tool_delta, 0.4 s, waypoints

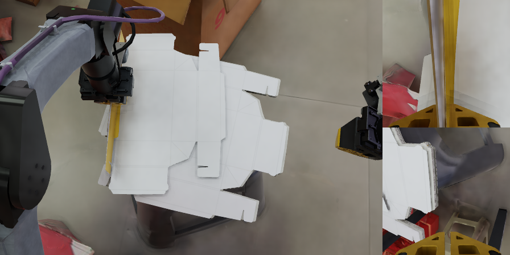R 274 611 193, -48 87 10, 85 49 -20, 0. L -163 677 311, 0 100 -2, 100 0 -2, 3. Camera 700, 0 94 34, 100 0 0

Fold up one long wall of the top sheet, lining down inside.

R500500500500500500500 L502500498500500500497
